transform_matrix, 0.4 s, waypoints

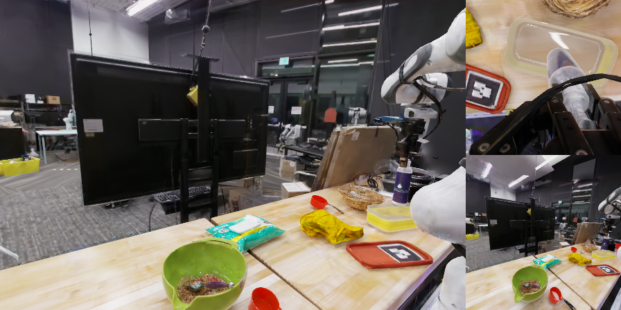R 267 -426 256, 0 -1 -100, -13 -99 1, 28. Camera -16 611 419, 79 -59 -18, -59 -81 3
matrix: 0.991 -0.132 0.001 0.267 -0.132 -0.991 -0.007 -0.426 0.002 0.006 -1.000 0.256; gripper: 0.028

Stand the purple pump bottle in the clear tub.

matrix: 0.992 -0.124 0.000 0.267 -0.124 -0.992 0.000 -0.437 0.000 0.000 -1.000 0.189; gripper: 0.000
